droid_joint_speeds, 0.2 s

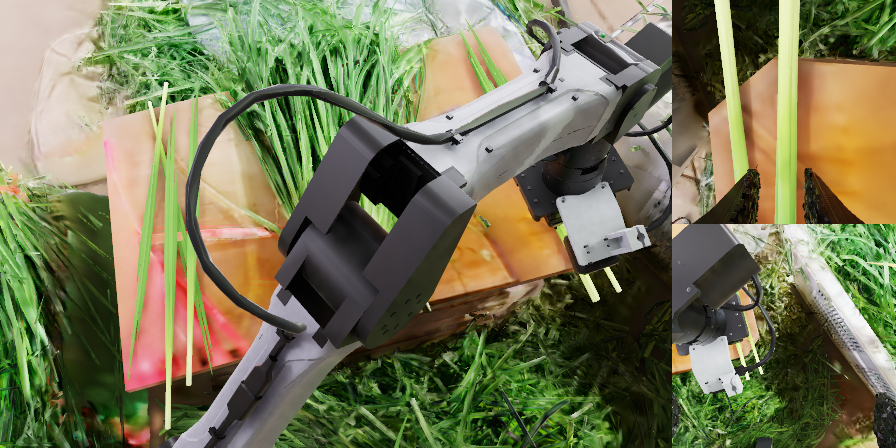R joints -12 76 99 -85 -6 -13, 270 -248 309, 46 2 -89, 3 -100 0, 94. L joints -47 139 120 -66 5 114, 325 -155 29, -2 -12 -99, -32 94 -10, 24. Camera -7 16 688, 43 12 -89, 5 -99 -10

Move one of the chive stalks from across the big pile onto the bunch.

[0.00, 0.00, 0.00, 0.00, 0.00, 0.00, 0.00, 0.00, -0.09, 0.05, -0.06, -0.01, 0.00, 0.74]
